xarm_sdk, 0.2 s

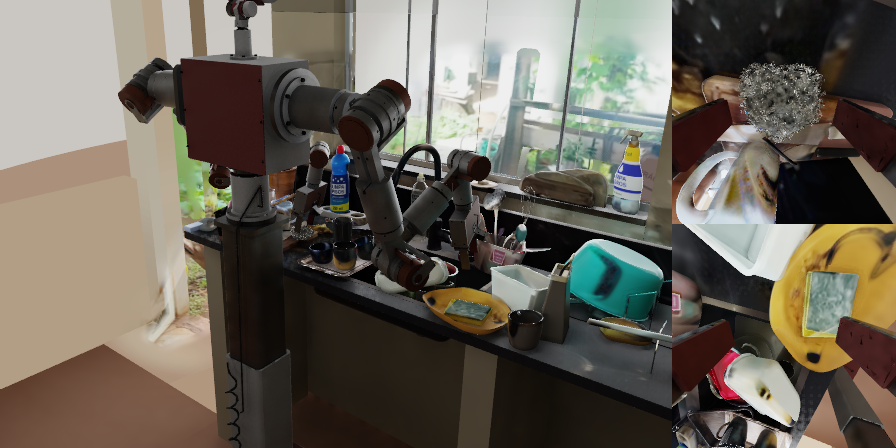R 411 -453 164, 20 -9 -97, -96 -23 -18, 83. L 505 253 73, -4 23 -97, -98 -18 0, 84. Base. Camera -1129 -1172 867, 74 58 -34, 62 -79 0
right.set_servo_cartesian([411.0, -453.4, 164.2, -169.6, -7.5, -78.1])
right.set_gripper_position(844)
left.set_servo_cartesian([505.4, 253.0, 72.9, -180.0, 13.6, -79.6])
left.set_gripper_position(846)
base.move(0.0, 0.0, 0.0)

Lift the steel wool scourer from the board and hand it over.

right.set_servo_cartesian([411.1, -453.4, 164.3, -169.5, -7.6, -78.2])
right.set_gripper_position(850)
left.set_servo_cartesian([507.1, 258.6, 63.8, -179.8, 13.7, -79.6])
